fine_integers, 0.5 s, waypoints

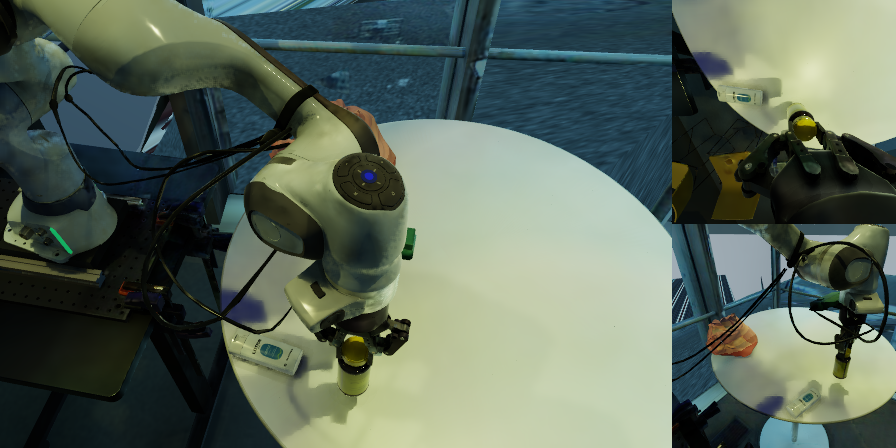R 621 -253 151, 1 -3 -100, 100 -4 1, 41. Camera 655 -604 862, -11 63 -77, 98 18 0
62131,-25331,15051,22448,21612,-258,4068

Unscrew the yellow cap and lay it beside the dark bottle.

64259,-32284,14031,23584,20820,70,74
